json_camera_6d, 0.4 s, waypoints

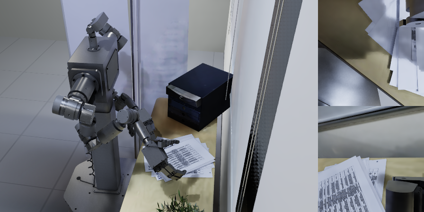R 81 242 1669, 78 -4 62, -5 -100 -1, 124, tips -60 -28 152, -103 -169 146, -78 -189 142, -6 -90 64. L -100 184 2054, -11 84 53, 83 38 -42, 129, tips -62 47 147, -94 191 126, -73 218 120, -11 105 33. Camera 1374, 0 -83 -56
{"right": {"position": [0.081, 0.242, 1.669], "rotation": [-0.621, 0.026, 0.784, -0.051, -0.999, -0.007], "gripper": 0.124, "thumb": [-0.060, -0.028, 0.152], "index": [-0.103, -0.169, 0.146], "middle": [-0.078, -0.189, 0.142], "ring": [-0.006, -0.090, 0.064]}, "left": {"position": [-0.100, 0.184, 2.054], "rotation": [0.552, -0.391, 0.737, 0.826, 0.376, -0.420], "gripper": 0.129, "thumb": [-0.062, 0.047, 0.147], "index": [-0.094, 0.191, 0.126], "middle": [-0.073, 0.218, 0.120], "ring": [-0.011, 0.105, 0.033]}}

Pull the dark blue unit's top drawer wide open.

{"right": {"position": [0.164, 0.073, 1.796], "rotation": [-0.748, 0.574, 0.332, -0.571, -0.812, 0.117], "gripper": 0.124, "thumb": [-0.060, -0.028, 0.152], "index": [-0.103, -0.170, 0.146], "middle": [-0.078, -0.190, 0.142], "ring": [-0.006, -0.090, 0.064]}, "left": {"position": [-0.100, 0.184, 2.054], "rotation": [0.553, -0.389, 0.737, 0.825, 0.378, -0.420], "gripper": 0.129, "thumb": [-0.062, 0.047, 0.147], "index": [-0.095, 0.192, 0.126], "middle": [-0.074, 0.219, 0.119], "ring": [-0.011, 0.105, 0.032]}}
